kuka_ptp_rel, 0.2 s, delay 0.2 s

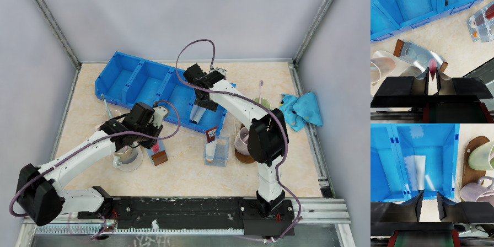R joints 36 114 103 -61 28 55, 386 -99 141, 48 -22 -85, -41 -91 0, 40. L joints -38 72 54 -38 -1 -1, 237 120 132, 45 -34 -83, -60 -80 0, 18. Camera -159 -26 964, 49 2 -87, 0 -100 -3

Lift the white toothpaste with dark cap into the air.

R: PTP_REL {A1 -2.68, A2 -0.85, A3 -5.60, A4 8.18, A5 -8.40, A6 -1.52}
R: GRIP(38.9)
L: PTP_REL {A1 0.33, A2 -0.73, A3 2.32, A4 -3.25, A5 0.54, A6 0.03}
L: GRIP(31.3)
